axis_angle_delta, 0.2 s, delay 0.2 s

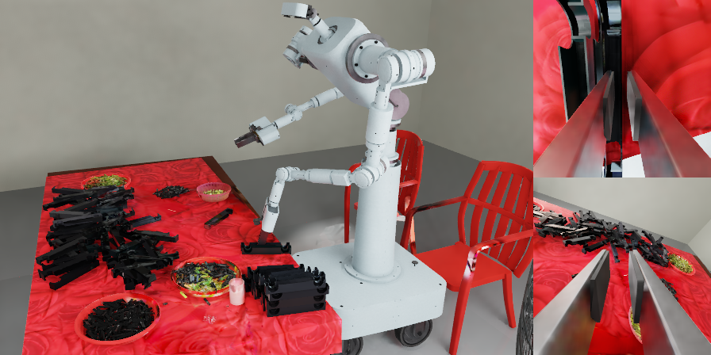R 283 -418 336, 94 0 -35, 10 -95 29, 18. L 319 -20 25, 25 -8 -96, -35 -94 -1, 12. Camera 927 1671 964, -33 -88 -34, -94 35 0

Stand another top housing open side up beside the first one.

right position: 0.0 0.0 0.0; gripper: 1.7
left position: 0.0 0.0 1.9; rotation: 0.41 -0.90 -0.17 0.1; gripper: 1.1
